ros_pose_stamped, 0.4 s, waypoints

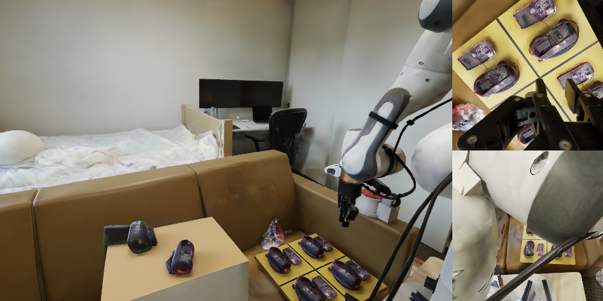R 361 -281 301, 0 0 -100, -74 67 0, 25. Camera 1 467 776, 81 -52 -28, -54 -84 0
pose: {position: {x: 0.3613, y: -0.2809, z: 0.3011}, orientation: {x: -0.404, y: 0.915, z: 0.000, w: 0.001}}
gripper: {position: 0.0246}

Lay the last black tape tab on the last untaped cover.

pose: {position: {x: 0.4184, y: -0.4287, z: 0.3561}, orientation: {x: -0.346, y: 0.938, z: 0.023, w: 0.004}}
gripper: {position: 0.0245}
